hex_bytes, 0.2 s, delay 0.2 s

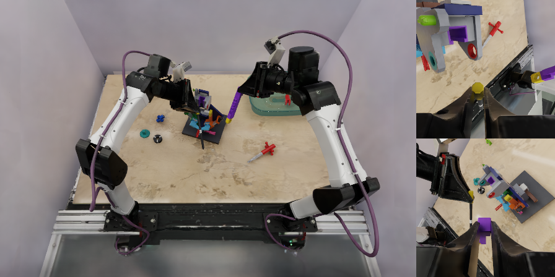R 112 567 496, -72 40 57, 68 51 52, 16. L -41 683 498, 74 64 22, 67 -68 -30, 13. Camera 954, 0 87 48, 100 0 0

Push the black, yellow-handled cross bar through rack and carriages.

8817B08DE89C8116B1FFF800800800800800800FFF
